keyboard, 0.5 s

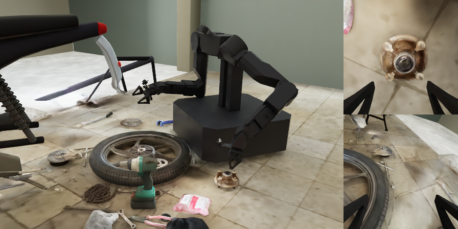R -232 601 1962, -88 35 -32, -43 -30 85, 99. L 306 778 1404, -22 97 4, 16 0 99, 79. Camera 908, 0 34 94, 100 0 0

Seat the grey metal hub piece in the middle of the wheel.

L> d7 f9 s2 l1
